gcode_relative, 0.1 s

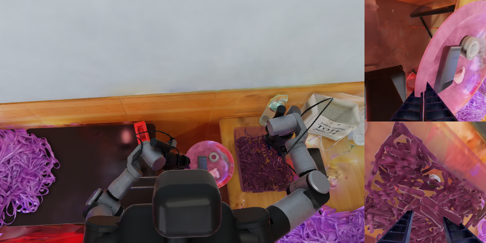R 368 -473 98, -2 -19 -98, -76 -63 14, 45. L 313 -56 81, 5 -56 -83, 7 -82 56, 4. Camera -15 -10 1331, 42 -2 -91, -5 -100 0

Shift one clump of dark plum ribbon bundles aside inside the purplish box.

T1 G91 G1 X-7.2 Y4.9 Z0.1 A0.9 B-0.5 C0.8 S0.0
T2 G91 G1 X0.0 Y0.0 Z0.0 A0.0 B0.0 C0.0 S0.0
